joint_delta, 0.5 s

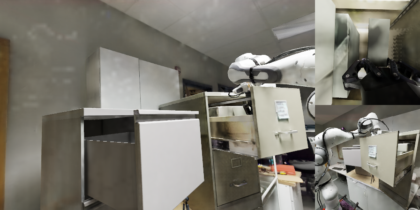R joints -10 -11 -29 -79 -21 77 -115, 289 -397 589, -8 -27 -96, -94 34 -2, 55. Camera 70 536 620, 73 -68 10, -68 -73 -5

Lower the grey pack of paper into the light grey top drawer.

R502548501697494471475460
